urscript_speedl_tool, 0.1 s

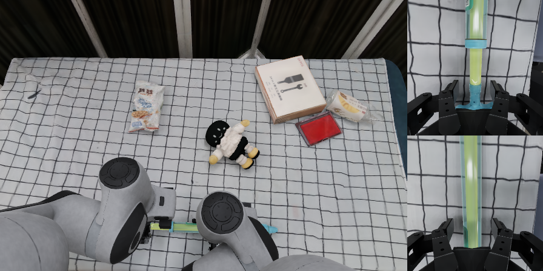R 33 792 52, 0 100 -1, -4 -1 -100, 55. L -146 796 61, -1 98 -20, -2 -20 -98, 47. Camera 823, 1 93 38, 100 -1 0

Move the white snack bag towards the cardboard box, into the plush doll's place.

speedl(in_tool([0.000, 0.000, 0.000, 0.00, 0.00, 0.00]), a=5) # right
rq_move(89) # right
speedl(in_tool([0.000, 0.000, 0.000, 0.00, 0.00, 0.00]), a=5) # left
rq_move(114) # left
